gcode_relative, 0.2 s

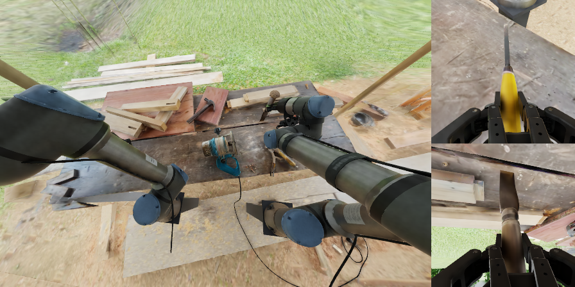R 587 -245 193, 63 28 -73, -40 92 0, 30. L 267 588 66, -40 -54 -74, -80 60 0, 26. Camera 74 -7 764, 40 9 -91, 9 -99 -6

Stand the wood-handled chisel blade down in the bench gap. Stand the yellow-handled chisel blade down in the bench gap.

T1 G91 G1 X-1.4 Y-1.3 Z-10.0 A0.5 B0.4 C-0.5 S0.5
T2 G91 G1 X0.0 Y0.0 Z0.0 A0.0 B0.0 C0.0 S0.0
